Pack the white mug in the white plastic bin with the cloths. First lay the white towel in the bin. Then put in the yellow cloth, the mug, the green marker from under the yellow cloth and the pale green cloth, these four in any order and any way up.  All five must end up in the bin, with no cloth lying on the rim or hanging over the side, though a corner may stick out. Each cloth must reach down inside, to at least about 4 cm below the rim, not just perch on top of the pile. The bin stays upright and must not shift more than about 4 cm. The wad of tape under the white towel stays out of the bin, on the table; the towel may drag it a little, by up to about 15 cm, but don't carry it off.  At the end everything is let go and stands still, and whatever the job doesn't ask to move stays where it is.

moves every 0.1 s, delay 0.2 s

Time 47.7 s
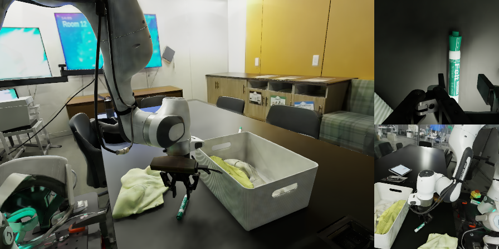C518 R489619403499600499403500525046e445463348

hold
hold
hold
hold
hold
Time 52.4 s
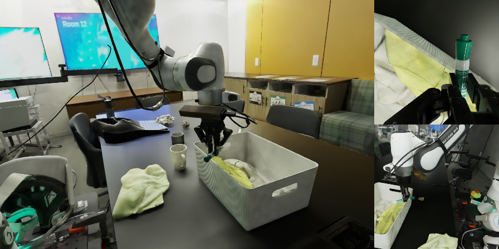C518 R520582411501600500417501556017e439458344

R535497516500505501490
R538497516500505501490
R544495517500506501490
R536495515500505501490
R538497515500505501490
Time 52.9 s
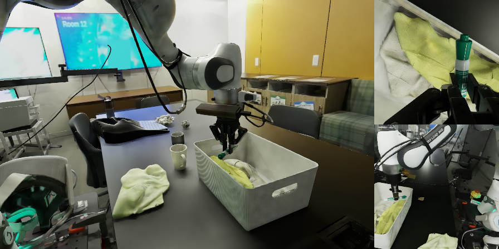C518 R533582415501600500422500563017e448466347

R540497517500505500490
R545496519500506500490
R536496516501505500490
R537502517501505500490
R538508516501506501490
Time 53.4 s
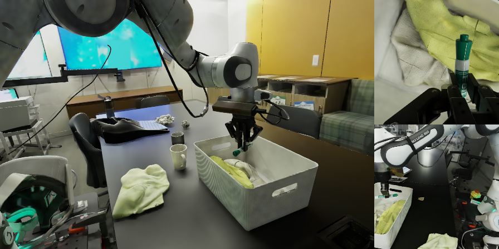C518 R547582419500600499427501569017e456477352

R543513518501507501490
R535510516501505500490
R528519515502503500490
R522527513
R520534512
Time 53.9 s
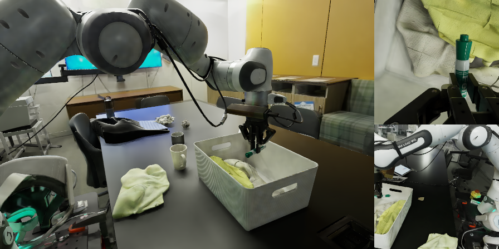C518 R559588423500600499433501574017e462492358

R516525510
R512527508
R508527506
R506526505
R506524505
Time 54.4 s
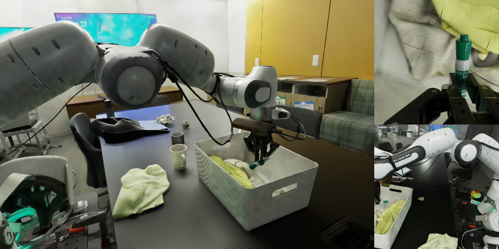C518 R564602425499600499435501576017e466508361

R507520506502498498490
R508515506502498498490
R508510506502498498490
R508505506503498498490
R508503506503498498490
